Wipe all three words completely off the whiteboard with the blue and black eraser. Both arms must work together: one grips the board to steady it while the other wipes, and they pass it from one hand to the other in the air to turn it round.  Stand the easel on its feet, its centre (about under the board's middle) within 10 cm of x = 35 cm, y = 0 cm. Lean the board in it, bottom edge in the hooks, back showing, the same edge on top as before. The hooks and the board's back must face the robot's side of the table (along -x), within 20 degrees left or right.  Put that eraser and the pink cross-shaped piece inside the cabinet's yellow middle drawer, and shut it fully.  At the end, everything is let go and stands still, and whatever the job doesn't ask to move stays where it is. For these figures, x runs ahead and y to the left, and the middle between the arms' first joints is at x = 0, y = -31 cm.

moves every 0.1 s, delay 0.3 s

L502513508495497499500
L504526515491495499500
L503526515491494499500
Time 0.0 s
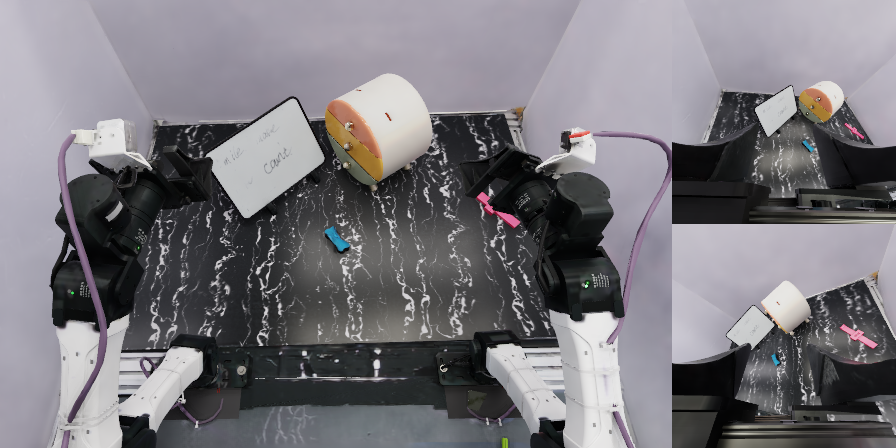C559 R561639365483516597588546508087 L434630361513507599597478489088

L502534520488492499493
L501535521488489499493
L502538522487488499495
L504542522487487499495
L503543522487485499500
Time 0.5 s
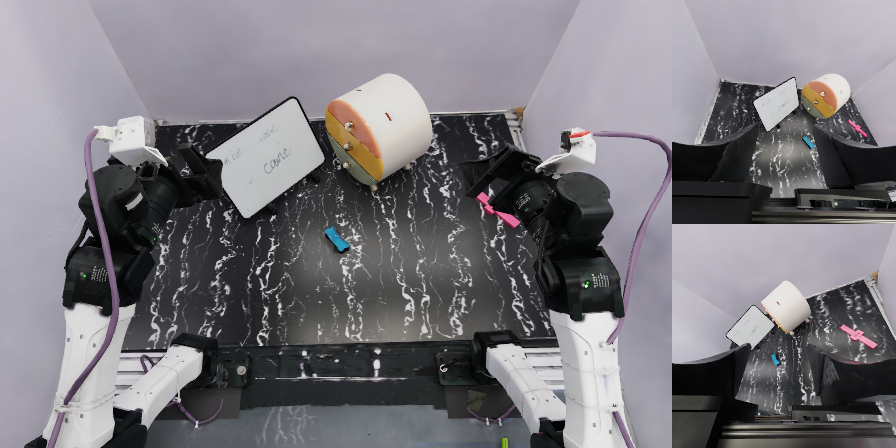C559 R561639365483516597588546508087 L437638366509518598597476495082

L504542520487485499500
L504540519488484499500
L504540518489484500500
L504543518489484500500
L504541515490484500492
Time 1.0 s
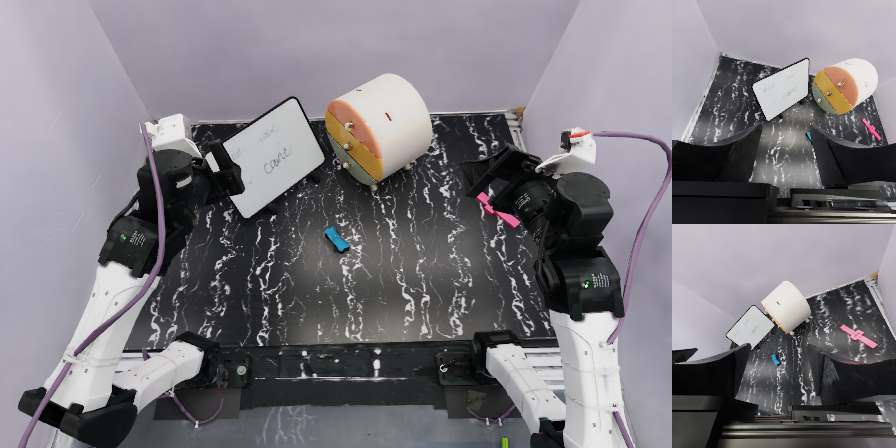C559 R561639365483516597588546508087 L442657376497538592597477513077

L504540515491484500492
L505541515491484501495
L506543514491485501500
L506543513491485502500
L506542512491485502500
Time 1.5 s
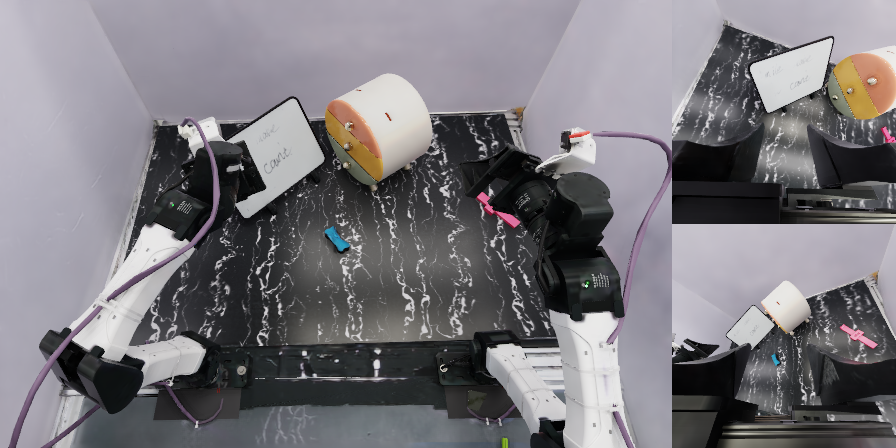C559 R561639365483516597588546508087 L447672383485551585594481528070

L505542512492485502492
L505540512493485502492
L505536512494485502495
L507533512495485502500
L508531514496486502500
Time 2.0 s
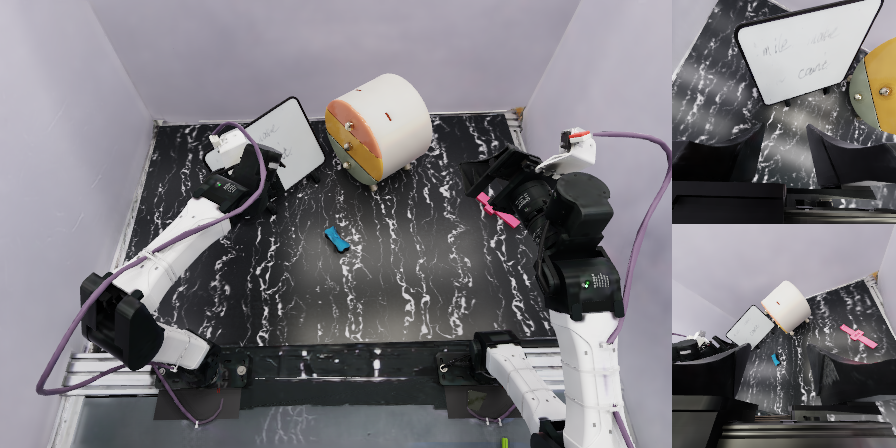C559 R561639365483516597588546508087 L451692388473563573589489543062

L508530514497486502500
L507531513497486503492
L505529512497487503492
L504524510498488504494
L502518508499490504500
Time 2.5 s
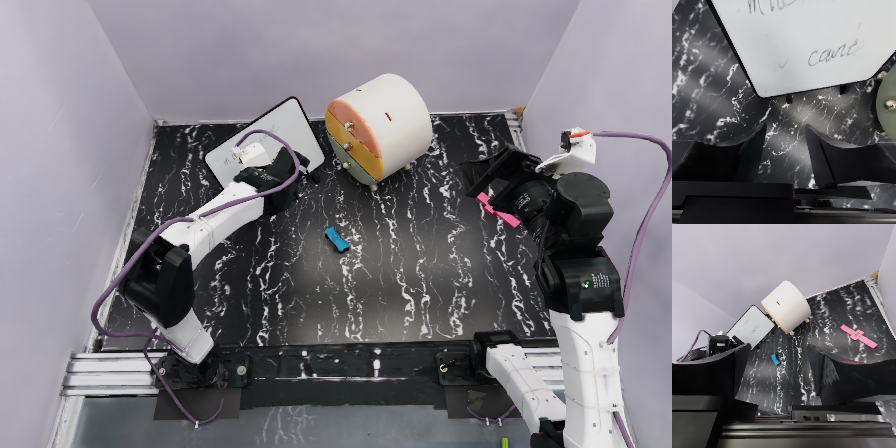C559 R561639365483516597588546508087 L456711393461570560582496558058

L501512506500491504500
L500508505501493504500
L499505504501494504500
L498503504501495504500
L498501504501496504500
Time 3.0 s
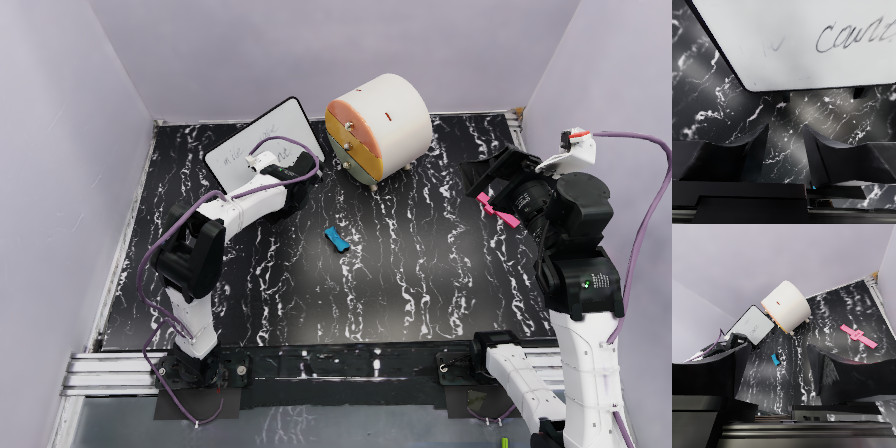C559 R561639365483516597588546508087 L459721396456573553576499565055

L497501504501496504500
L497501503500496505500
L497502503500497505500
L497500502500497505500
L496497501501498505500
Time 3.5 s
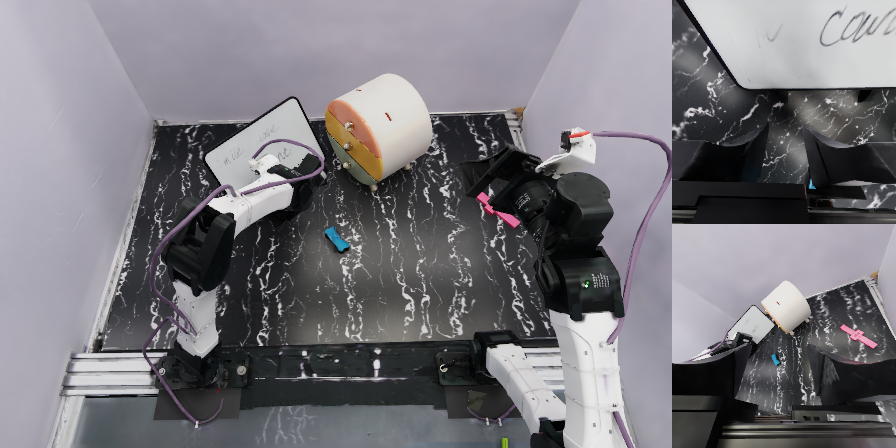C559 R561639365483516597588546508087 L460725397454574550574500568055

L496493501501498505500
L496492501502499505500
L496492501501499505500
L495493501501499505500
L496494501501499504500
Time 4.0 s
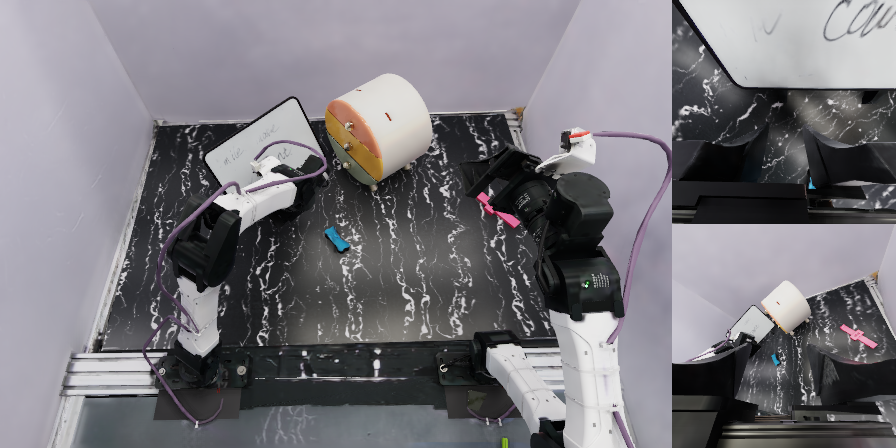C559 R561639365483516597588546508087 L460726397453574549573501569055

L496496500501499503500
L497499499
hold
hold
hold
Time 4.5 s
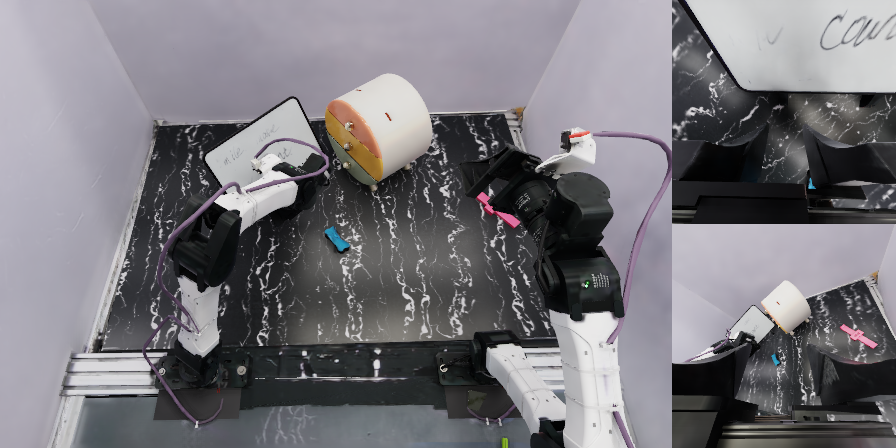C559 R561639365483516597588546508087 L459725398450571549572503569055

hold
L494509506500500499490
L488518512500500500490
L484525517500500500492
L480531518
L481528514
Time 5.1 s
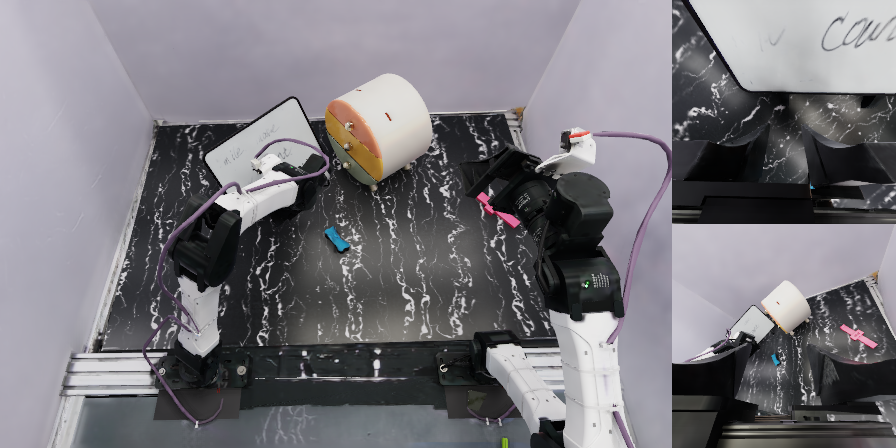C559 R561639365483516597588546508087 L459725399450571550572502570046

L486522512
L493513507499503499500
L497509504499503499500
L497508500498503499500
L497508498497503499500
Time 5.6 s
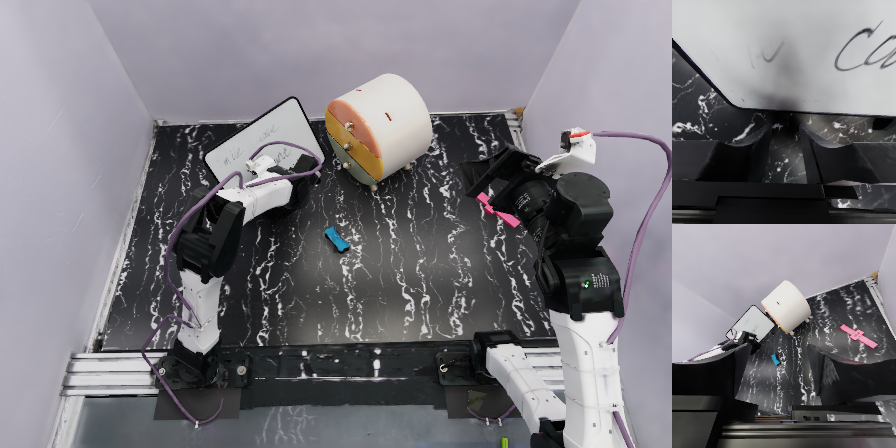C559 R561639365483516597588546508087 L453733405448570549571502571045

L496508497497502499460
L496508497497502499460
L497507497497501499469
L500505498498501498488
L500505497498501498488
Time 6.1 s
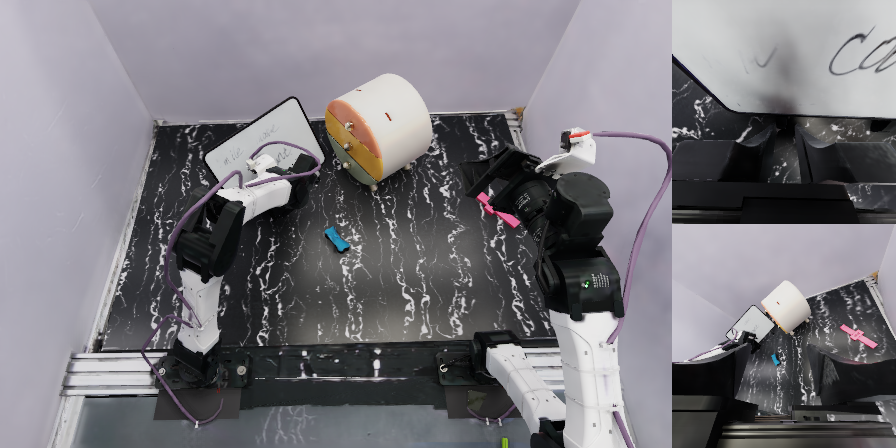C559 R561639365483516597588546508087 L453733405449570550572503570013

L500505497498501498488
L502503486498499498490
L505501475498497498490
L507501464498494498490
L508500455497493499490
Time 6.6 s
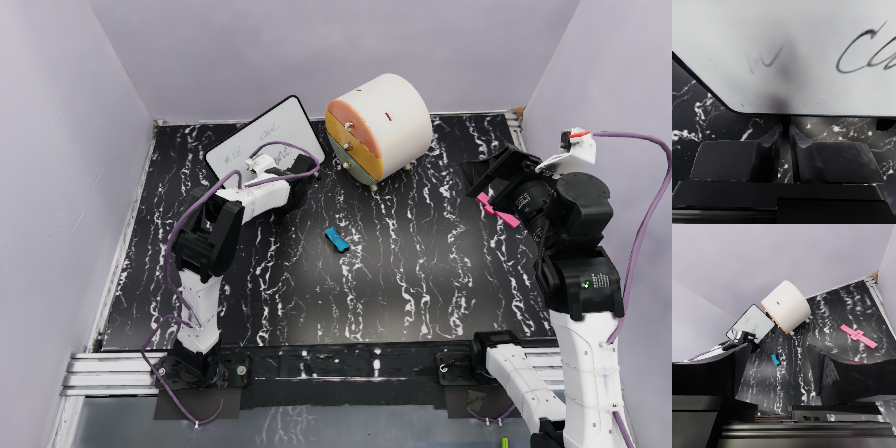C559 R561639365483516597588546508087 L453733405449569551572502569013

L510500450497492499490
L510500449497492499490
L509499449497491499490
L508499449497490499490
L507499451497490500490
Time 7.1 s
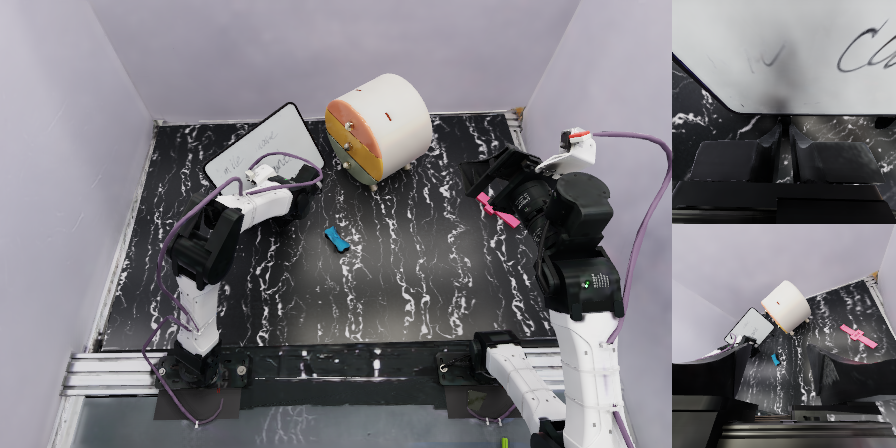C559 R561639365483516597588546508087 L455733395448570549569501572013

L506499452498490500490
L504500458498491500490
L503501463498492500490
L501500472498493500490
L499500479497495500490
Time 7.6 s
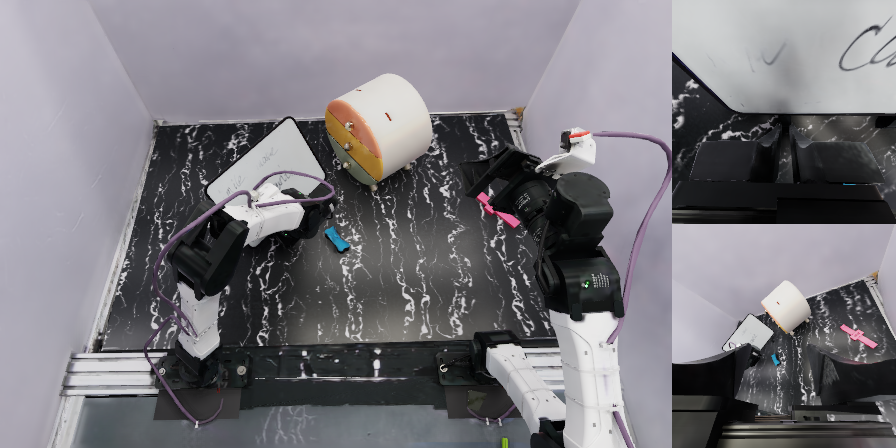C559 R561639365483516597588546508087 L459734381444570545563501578013

L498500483497496500532
L498500486497497500532
L499500486497498500528
L500496492
L501494495
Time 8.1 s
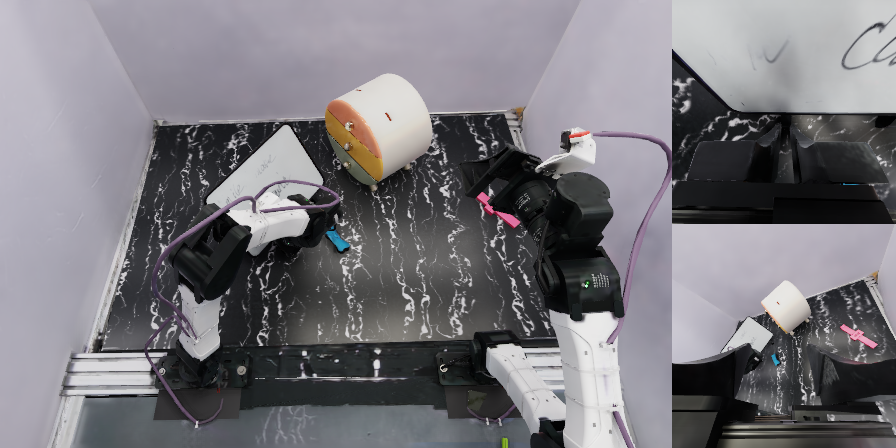C559 R561639365483516597588546508087 L459735377443571541560502580042

L500494498
L500495500
L509484496
L517474490
L517474491
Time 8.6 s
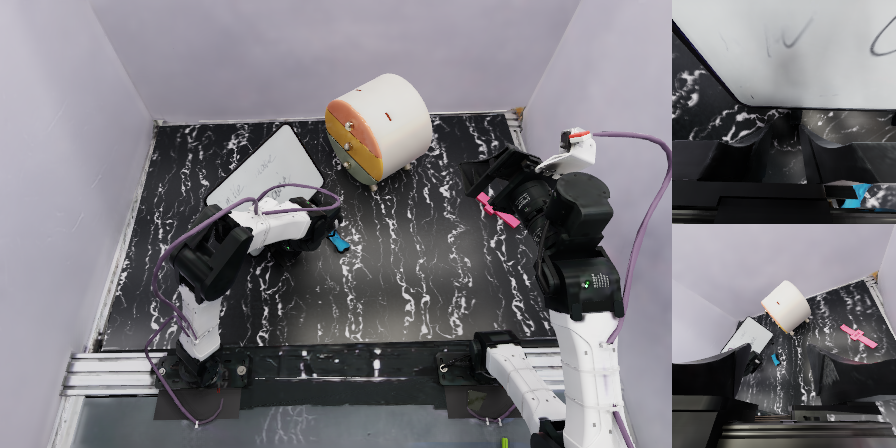C559 R561639365483516597588546508087 L459735374442571539559504581044

L508467489502504495500
L494464486500507493500
L489465485500509492500
L482467483498513491500
L476475483497517491500
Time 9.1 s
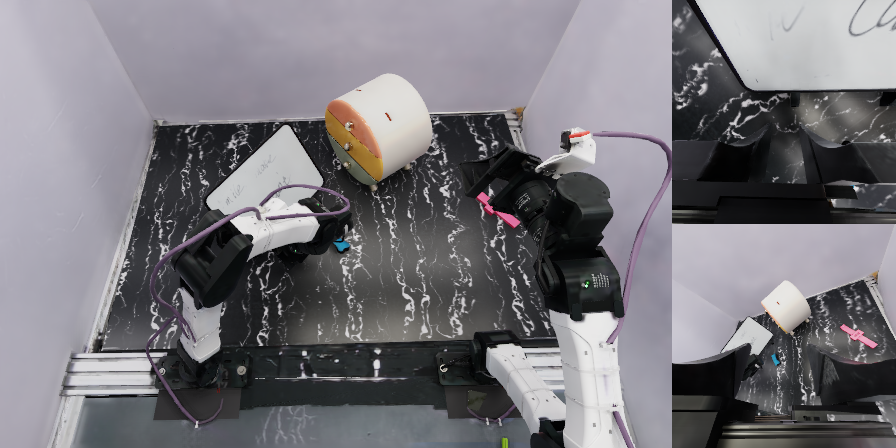C559 R561639365483516597588546508087 L463727369445572542561501579044

L478485487496516493500
L479485489498519491506
L482486492499522489506
R492511503496497497500 L478489490500525488507
R483522507493493494500 L478486492502527487500
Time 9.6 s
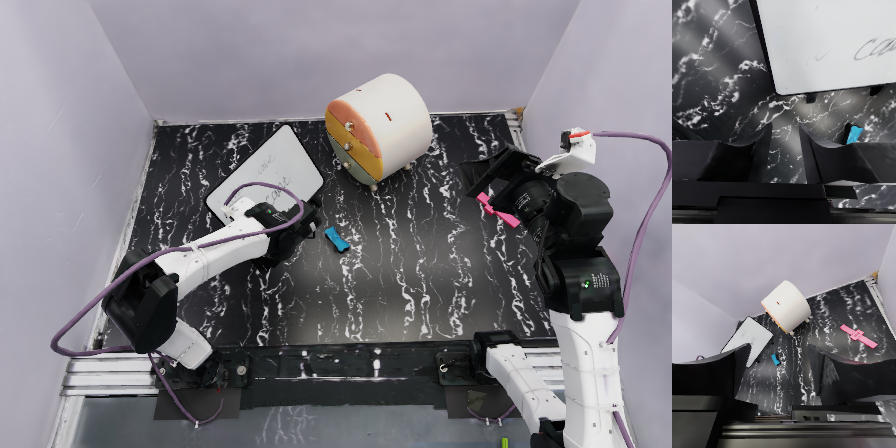C559 R561639365483516597588546508087 L452714360463579549572492569047

R476533510489490491500 L485487498503528488505
R475541512487490488500 L490490502503529489500
R480537511489492488500 L497494505503527492500
R480535509490492487494 L499494507504527493500
R480533507491492487494 L499491508506527493500
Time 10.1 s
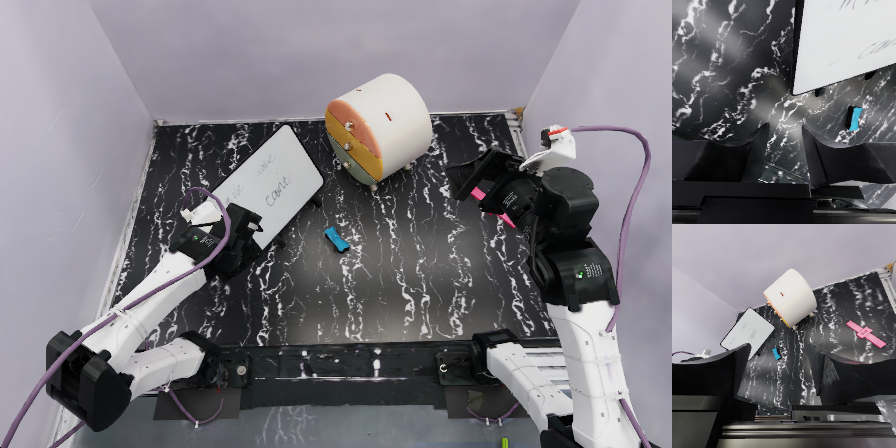C559 R553646367474526593589543513087 L441708354484582555581479555054

R481531506491493487500 L497490510507525493500
R480534506491492487500 L496489511509525493505
R480536506491492486500 L497489512510527493505
R481533505492492487500 L498489513511527493500
R479534505492492487495 L497488514512527493500
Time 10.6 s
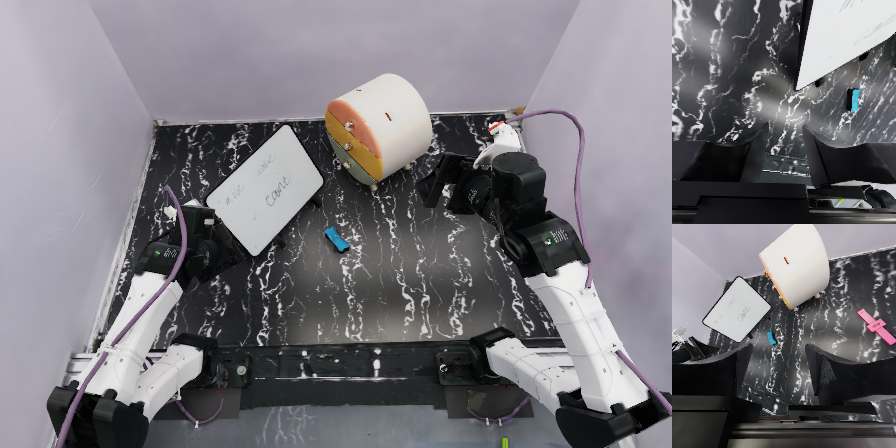C559 R543660371467544583592533519082 L435706352503582557588471538056

R479535506491492487495 L498488514513528494500
R479535505491492487500 L497488514514527494500
R478536505491492487500 L496488515515527494505
R478534505492492487500 L496489515515526493505
R477531505493491488500 L495488515516525493500
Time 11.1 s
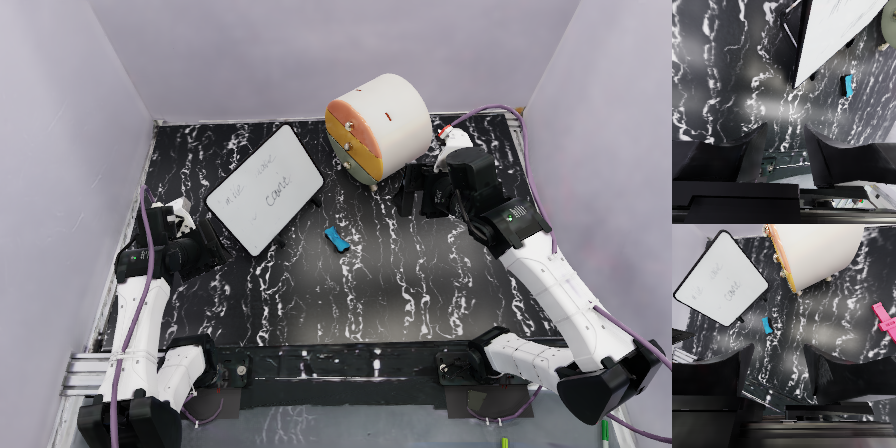C559 R532675373464560572593523527078 L430704352521578559590461519059

R476530505494491488495 L496486515518525493500
R476527506495491489495 L496485516520524493500
R474523507496490489500 L495483517522523493500
R481509508499493493500 L497484516519518495500
R480507509500493494500 L498485516519517494506
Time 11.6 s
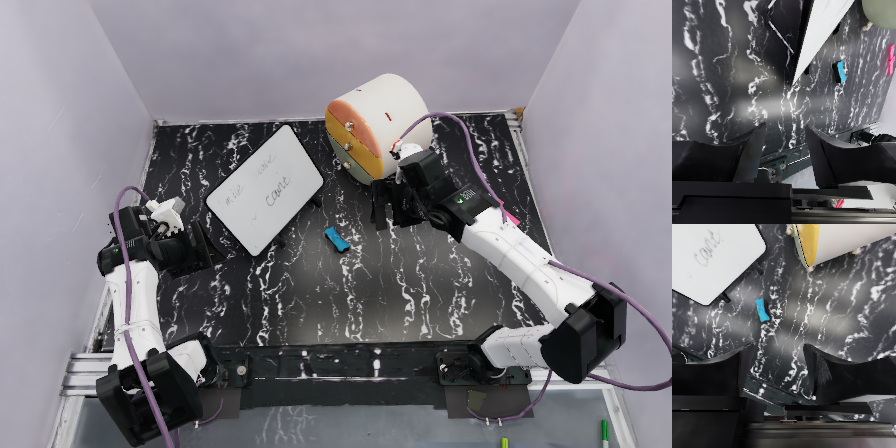C559 R522693373467576556592514536073 L427706352541572557587450500064

R479510508499492493500 L498487516520517494506
R474517509498491492500 L496488518521517493500
R478513507498492493500 L496489517519514494500
R480516506498492493495 L498488517521513494500
R480512507499493494495 L498488517522513494500
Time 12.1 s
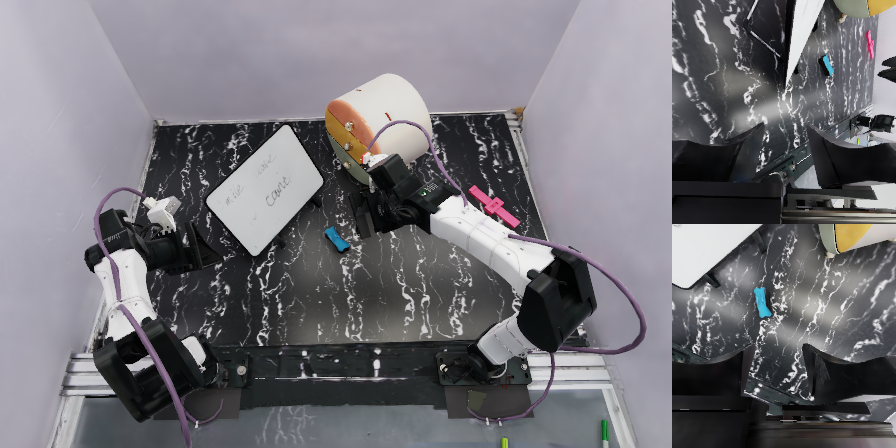C559 R513706374471584545589507545073 L425707354557561556580443481069

R477513507499492494500 L497489517522512494500
R478515506498492494500 L497490517521511494500
R483512505499493494500 L497489516520509495505
R486505506500494496500 L497488516519508496505
R488501505500495497500 L496488515518506496500
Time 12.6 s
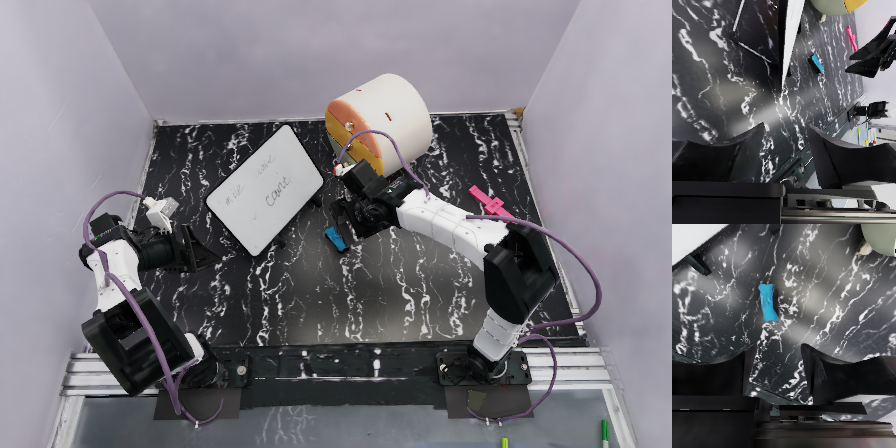C559 R506716374475589537585503552068 L425708355566551555573440468069

R490499504500496497500 L496488515517505497500
R491499504500496498500 L496488514516504497500
R493499503500497498500 L496489514515503497500
R493499502500497498500 L496489514514503496500
R492498502500496498500 L496490514513503496500
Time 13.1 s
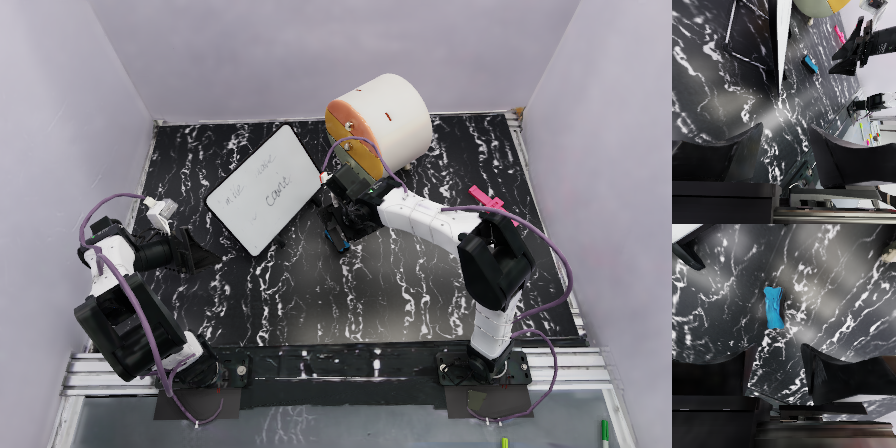C559 R502721375477591533583501556068 L426708356571544555569442458074

R492497502500496498500 L496490513512503497500
R494495502501497498500 L495489513512502497500
R496493502 L495488513512501498500
R497491502 L495488513511500498500
R498491503 L496490511509500498500
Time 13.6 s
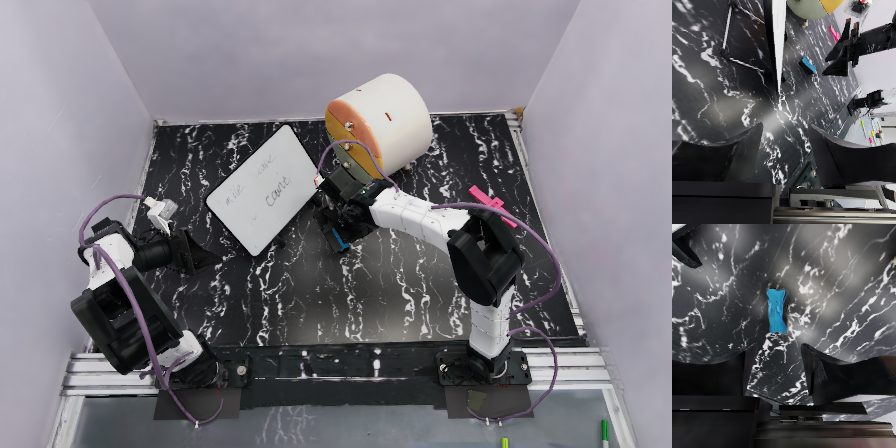C559 R501724375478592531582500558068 L426708357573541555567442453074

R498491503 L498493508507500498500
R498492503 L498496506505500499500
R500496501 L499498503
hold
R502501500
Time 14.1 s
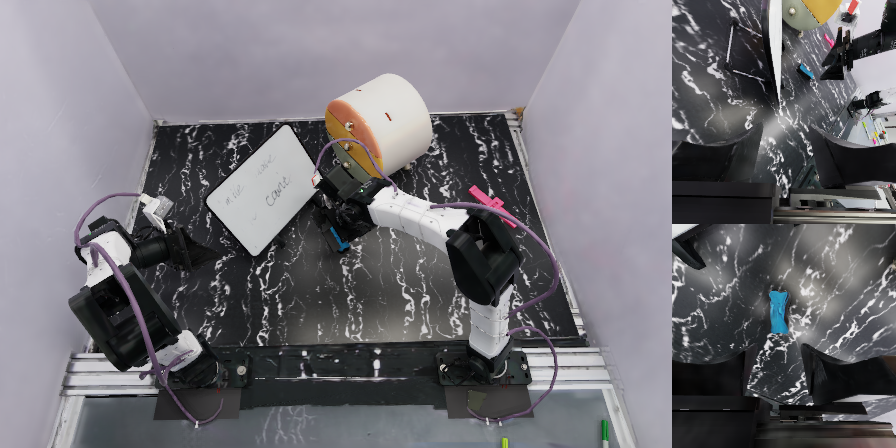C559 R500722376477592532581500558068 L425706359574535557565444449074

hold
hold
hold
hold
R495509505500500501492 L505503511
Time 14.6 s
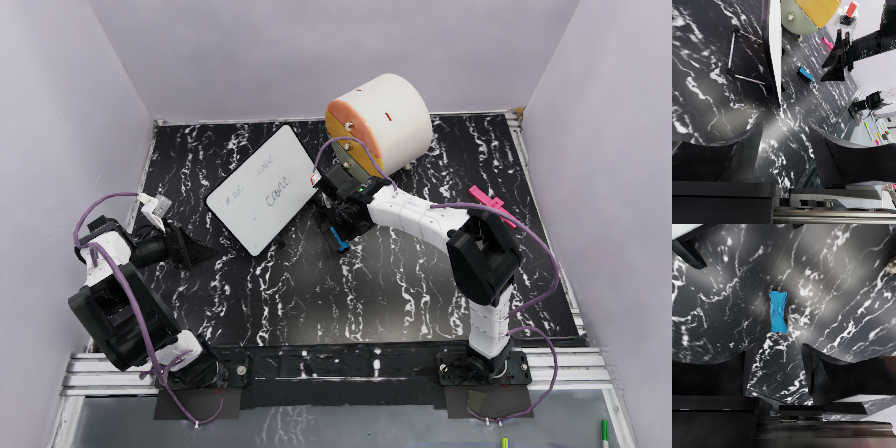C559 R500722375479592532581498559068 L425705360574534558566445448074

R491519509500500501492 L509506523
R487526512500499501491 L516509527500498499494
R484528514 L522513526500497497494
R484524515502499503500 L522515522501494497488
R484517516503500504500 L518512523502494498491
R487509513503500505500 L511508521503494499494
R489504511503500504500 L507506520503493500492
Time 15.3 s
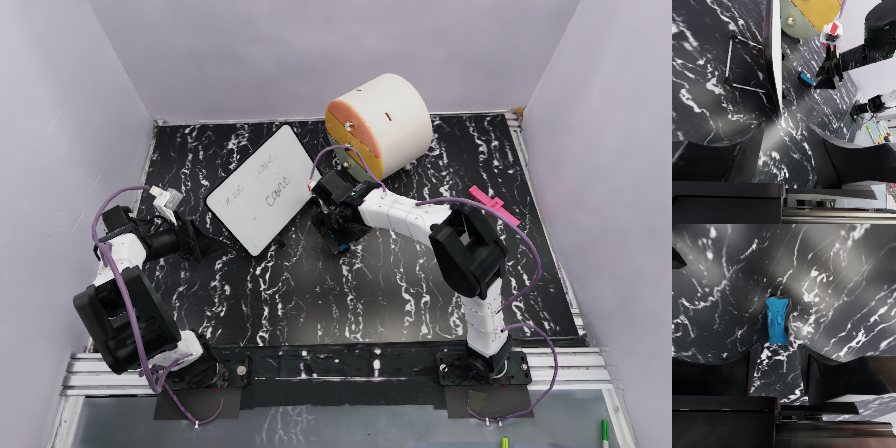C559 R498733378481594529580497559058 L432709367576530558563444447064

R491501509503500504500 L506506518502493501493
R492501507502500504500 L507508514501494501495
R493502506502500503500 L507508513501494501500
R494501505502500503500 L504509511500494501500
R494501505501500503500 L504510510499494501500
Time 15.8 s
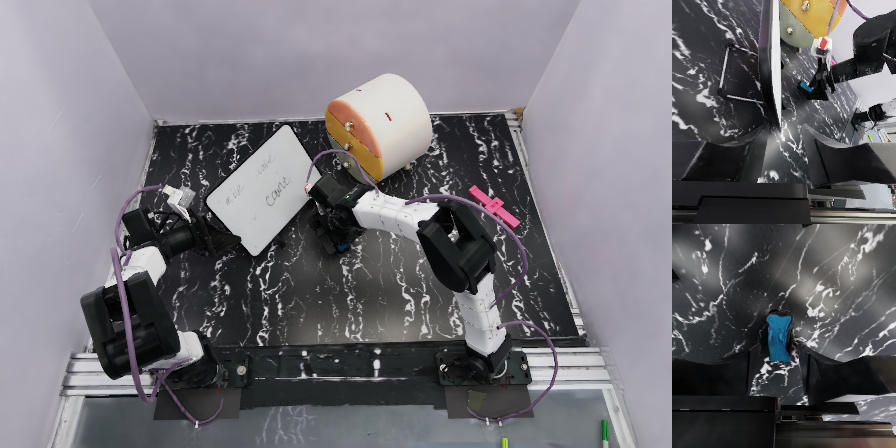C559 R496736380480593530580498559058 L436710372575526561563444446054

R495499504 L504510510499495501500
R496500503 L505512509499495501500
R496499503 L505512507498496501500
R496499503 L503511505498495502500
R496499503 L500509504498496502500
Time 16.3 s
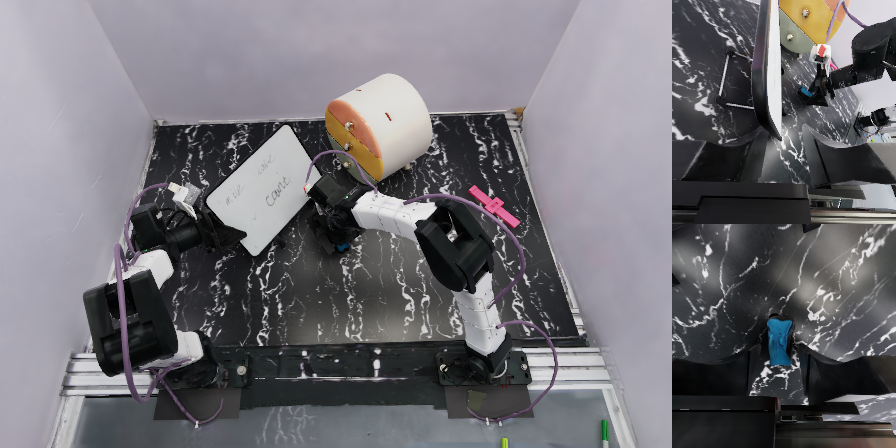C559 R495737380480593531580498559058 L438711375574524562564445446054

R497499502 L499509503498496502500
L499509502498496502500
L499509502498496502500
L500508501498496501500
L500506501498498501500
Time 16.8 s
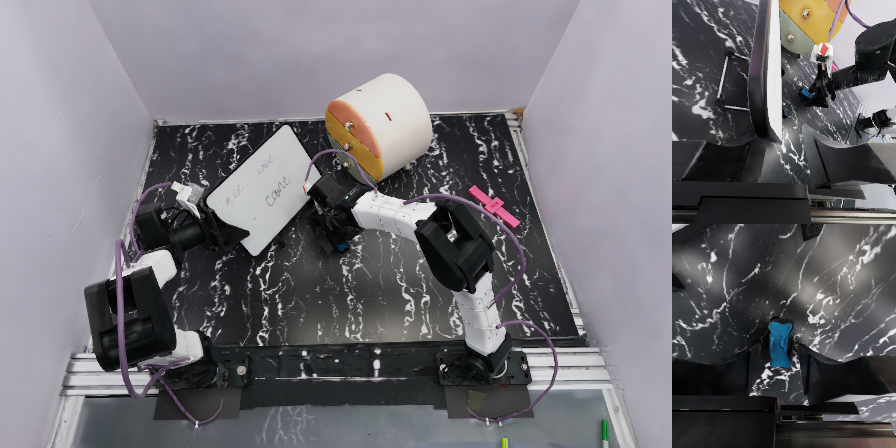C559 R494736381478592532580498559058 L439712376574525563564445446054

L500503501
hold
hold
L500498500
L500498500
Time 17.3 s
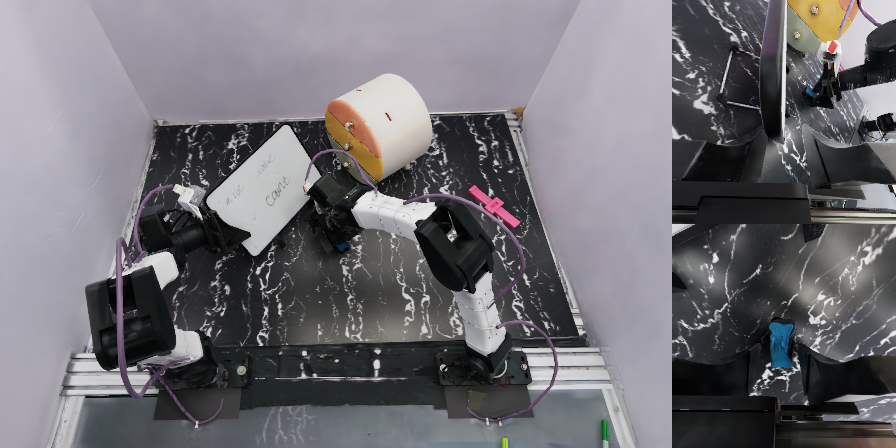C559 R494736381478592532580499559058 L439714376571527565567445450054

L500498500
L500498500
L500498500
L500498500
L500498500
L500498501
L500497501
L500497501
R501500499500500499460 L500497501502500500460
